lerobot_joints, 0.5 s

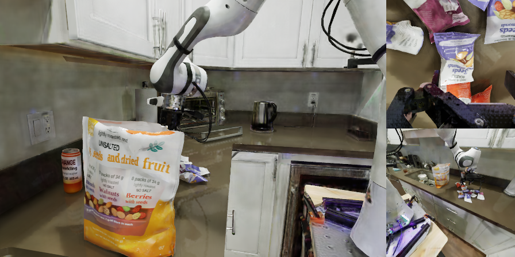R joints -8 28 -9 -112 23 141 -83, 608 -159 95, 9 13 -99, -77 64 1, 83. Camera 236 527 366, 35 -91 -21, -93 -36 1
{"j1.pos": -8.3, "j2.pos": 28.1, "j3.pos": -8.7, "j4.pos": -112.1, "j5.pos": 22.7, "j6.pos": 141.0, "j7.pos": -82.8, "grip.pos": 94}

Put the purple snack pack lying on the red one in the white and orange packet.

{"j1.pos": -7.5, "j2.pos": 31.6, "j3.pos": -9.6, "j4.pos": -108.1, "j5.pos": 21.0, "j6.pos": 140.1, "j7.pos": -81.4, "grip.pos": 94}
